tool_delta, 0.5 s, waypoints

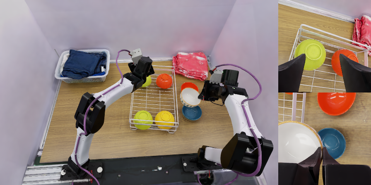R 332 721 464, -23 74 63, 97 24 6, 4. L 28 701 641, 5 39 92, 93 -34 10, 69. Camera 896, 0 83 56, 100 0 0

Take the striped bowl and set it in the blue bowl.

R462540520488494489496 L468486532522506528501
